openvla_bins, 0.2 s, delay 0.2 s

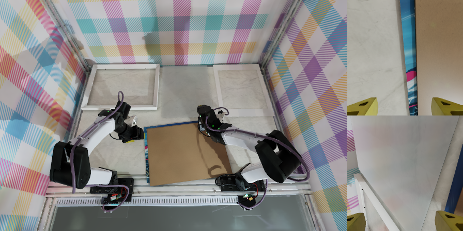R 143 -7 987, -14 -38 92, 13 91 39, 56. L -182 118 949, 35 46 82, 93 -22 -28, 45. Camera 951, -2 -50 -87

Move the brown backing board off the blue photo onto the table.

136 133 126 120 124 101 141 139 141 133 122 128 134 123
